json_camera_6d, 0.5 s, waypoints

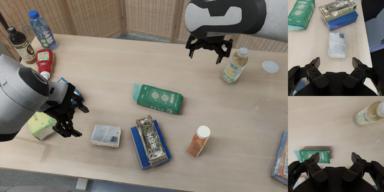R 217 -134 793, 0 54 84, 95 25 -16, 85. L -215 93 777, 50 52 69, -12 83 -54, 85. Camera 812, 0 -55 -84
{"right": {"position": [0.217, -0.134, 0.793], "rotation": [0.297, -0.801, 0.519, 0.955, 0.250, -0.161], "gripper": 0.085}, "left": {"position": [-0.215, 0.093, 0.777], "rotation": [0.858, -0.184, -0.479, -0.123, 0.833, -0.540], "gripper": 0.085}}

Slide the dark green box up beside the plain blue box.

{"done": true}
